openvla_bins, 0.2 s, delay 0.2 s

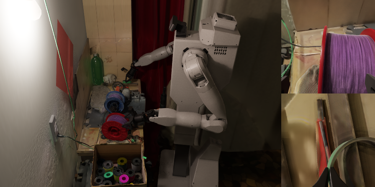R -139 -120 2509, -50 80 34, 14 -32 94, 2. L -112 197 1800, -90 24 36, 17 -59 79, 89. Camera 1379, 0 -83 -56

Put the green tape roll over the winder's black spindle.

129 121 121 132 123 126 0 128 128 128 128 128 128 253
